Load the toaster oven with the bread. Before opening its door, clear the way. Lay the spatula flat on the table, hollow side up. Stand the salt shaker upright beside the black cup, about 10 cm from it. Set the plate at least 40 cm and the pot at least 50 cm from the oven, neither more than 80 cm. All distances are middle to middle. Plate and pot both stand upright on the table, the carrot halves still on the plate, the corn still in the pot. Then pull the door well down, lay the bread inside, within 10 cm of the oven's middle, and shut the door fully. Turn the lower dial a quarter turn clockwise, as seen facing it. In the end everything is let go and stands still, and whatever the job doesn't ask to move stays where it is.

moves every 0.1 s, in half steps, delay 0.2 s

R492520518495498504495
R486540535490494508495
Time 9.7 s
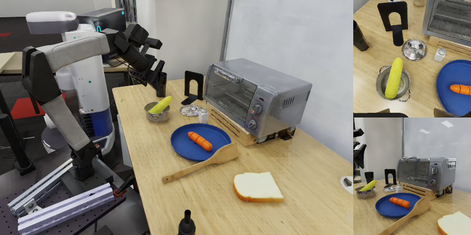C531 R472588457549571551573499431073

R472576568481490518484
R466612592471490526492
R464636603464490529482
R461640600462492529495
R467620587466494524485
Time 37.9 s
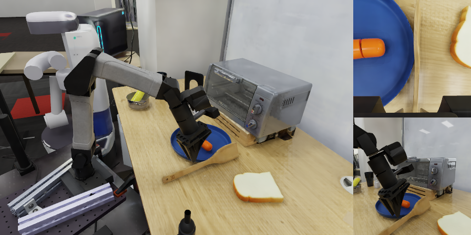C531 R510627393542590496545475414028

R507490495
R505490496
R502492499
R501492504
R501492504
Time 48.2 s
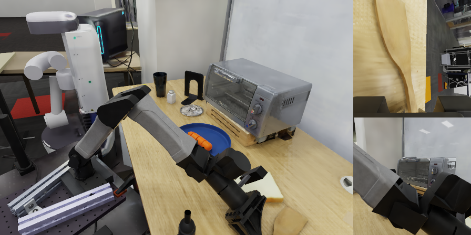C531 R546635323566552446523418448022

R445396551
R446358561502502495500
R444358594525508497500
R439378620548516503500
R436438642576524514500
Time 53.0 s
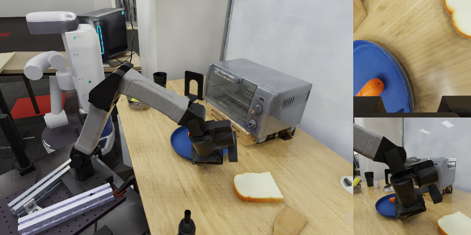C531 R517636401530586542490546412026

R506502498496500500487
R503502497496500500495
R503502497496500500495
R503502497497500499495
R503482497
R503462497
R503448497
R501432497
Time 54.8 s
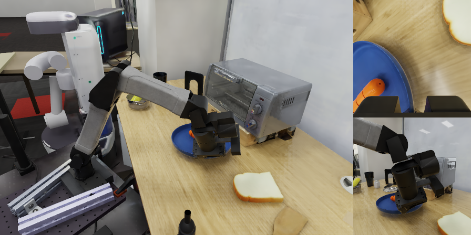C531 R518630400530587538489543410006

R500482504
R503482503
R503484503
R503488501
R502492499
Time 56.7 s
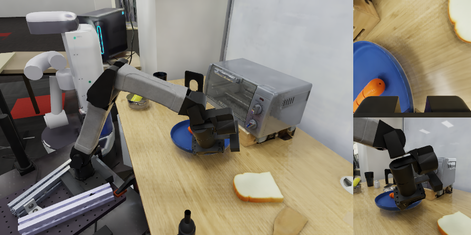C531 R517627401531586541491545411006

R389506574499478498495
R394508575499478496495
R396512570499480496495
R395514568499480496495
R398516564499480498495
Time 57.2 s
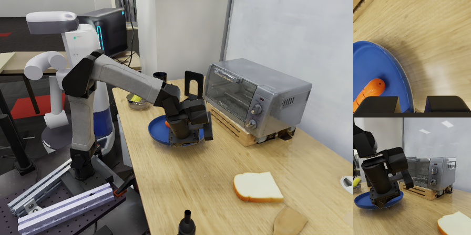C531 R495627413525586544500545411006

R399516562500484500495
R425526546499490503495
R448534533
R478546515
R491552505
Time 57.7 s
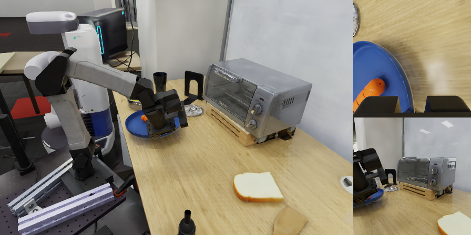C531 R475627426520585548515546412006

R498552501
R502552499
R502542499
R500536500
R497532499495502504495
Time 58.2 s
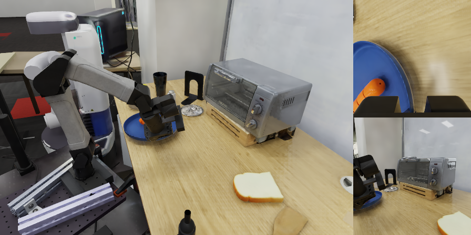C531 R473632427521585549515546413006

R493532498496502506495
R490532497495502508519
R489532498495502508519
R490528497495502508517
R492524497494502507500
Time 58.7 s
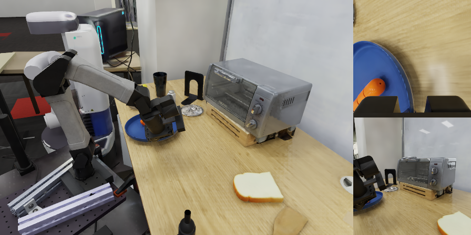C531 R474633427522584549516546413017

R493518494496502506500
R497510493
R502506493
R502504495
R500502496
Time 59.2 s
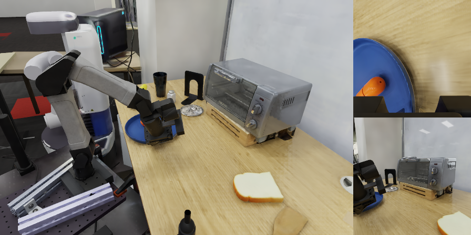C531 R473636428520585548514547413024

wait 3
R497480486
R490458474
R501430474504506499500
R512400476511510494500
R557372510530524484508
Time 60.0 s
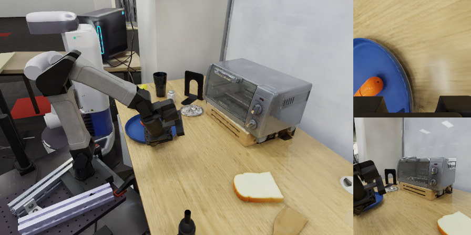C531 R472635426519586547512546412024

R588360539547536478508
R608356564562546478510
R625350575570552476505
R641340577575556472509
R648330581575558467506
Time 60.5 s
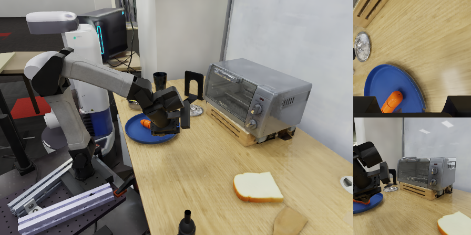C531 R485620428535577554497559419034

R651324582577558466510
R650322584577556466506
R652326575575558467509
R653330564573562468505
R638346554564556471507
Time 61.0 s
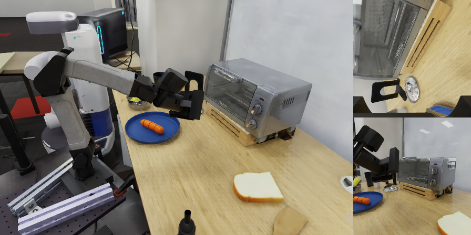C531 R509599441565546560482586453048

R623358543556548472500
R602384532543536477500
R586412523532526482500
R573438524520516486500
R568456528514508491500
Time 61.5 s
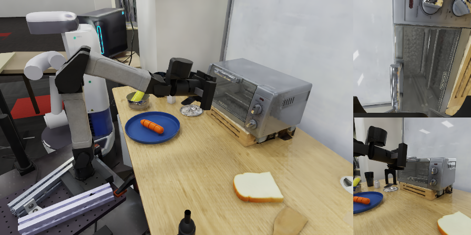C531 R532582452585521548484598486055

R563466532510504492500
R558470536505500492500
R549470533505498492500
R544470530503498492500
R526470522503498492500
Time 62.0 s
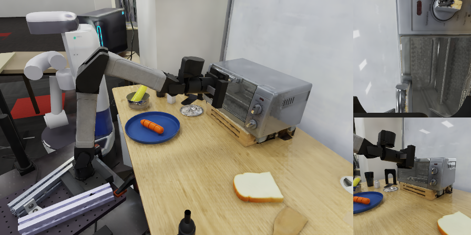C531 R545581456589517543485599492055

R513470517504498494500
R503472514502496495500
R503472514502496495500
R503472514502496495500
R503472514502496495500
R502480512503496497460
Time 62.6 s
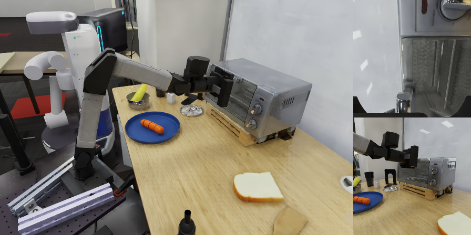C531 R549580458589515543486599493055

R499492509502498499460
R500504504501498502472
R499498503502498499493
R499496503502498499495
R499498503502498499495
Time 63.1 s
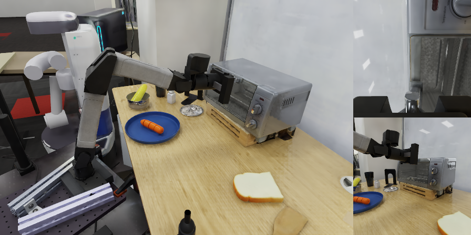C531 R549577459589514544488599494019

R499496503502500499495
R499498503502500499505
hold
R499496503
R499496503
R499498503
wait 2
R485502493
R469504486
R450512476
R434518467
R426524464
R424530465496496506500
R426538464496496506500
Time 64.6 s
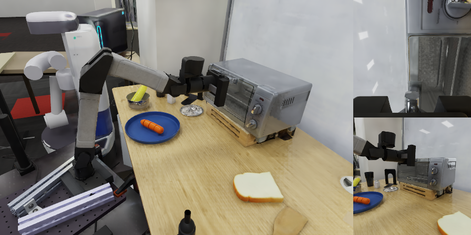C531 R545578457590510542491600496018

R427544466496494506500
R427552466495494508500
R427558470493492511500
R434560472493492511500
R439560476492492512500
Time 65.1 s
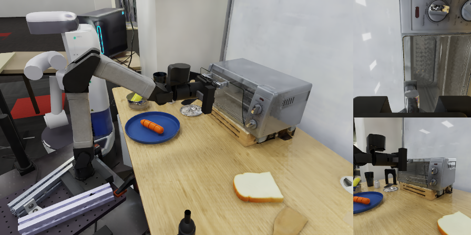C531 R535582452591507541493600497019

R453552484492492514500
R463546488492492514500
R469542491492492514500
R469542491493492515500
R471540492491492516540
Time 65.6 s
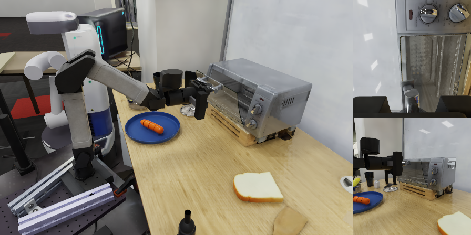C531 R530584449591506541495600498020

R471540492491492516540
R477532491492494514540
R491512488496498506523
R499498487497502499508
R505480492499504492500
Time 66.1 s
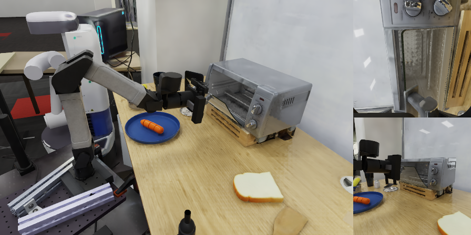C531 R526591450588515546486599495069

R506474493500504489500
R506474493500504489500
R506474493501504491500
R494484489501500491500
R482492486502494493500
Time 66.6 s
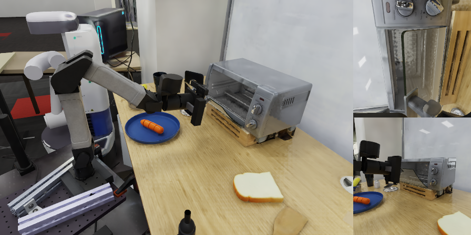C531 R525593449587517546484598493074

R469518482499488498500
R460544485496480506500
R463574497490472514500
R466596506487468522500
R473612514484468525500
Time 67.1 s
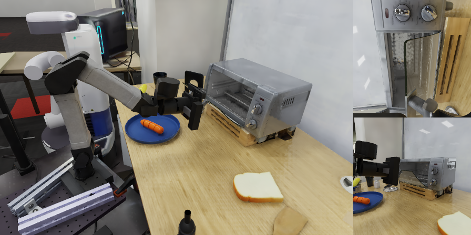C531 R521596444586519547484598491074

R477634517480468533500
R482646520482472537500
R486642518484476536500
R490610519487480528500
R493582520493482520500
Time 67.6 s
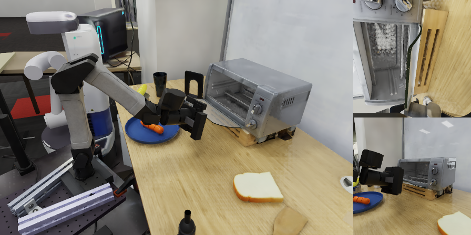C531 R518610443577532556477595479074

R494552519497486514500
R498534518500488511500
R497524516501490508500
R498524518501490508500
R500522517501490508500
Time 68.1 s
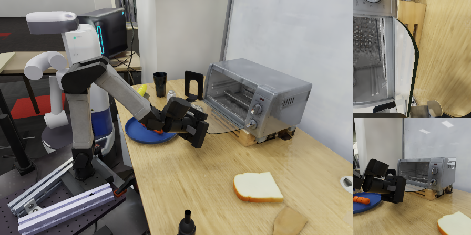C531 R517620444572540557471592473074

R499522515502492510500
R499518515503492507500
R497508514502494506500
R498500511503494501500
R498494507
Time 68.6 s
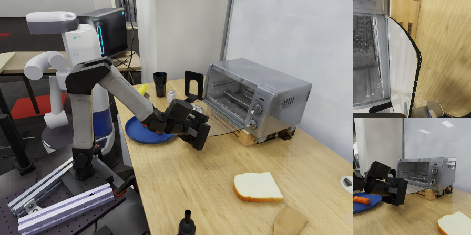C531 R518623444570543558469590471074

R500494506
R500494504
R501494504
R501494504
R501494504
